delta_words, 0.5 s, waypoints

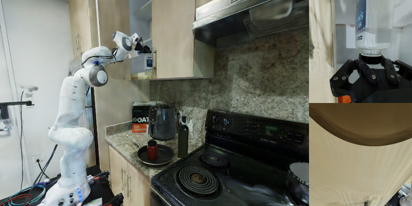R -53 -291 1233, 71 21 67, -69 2 73, 54. Camera 541, 0 15 99, 100 1 0

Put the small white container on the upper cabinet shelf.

R right 19 down 12 away 25 tipaway 2 ccw 1 tipright 1 close 40
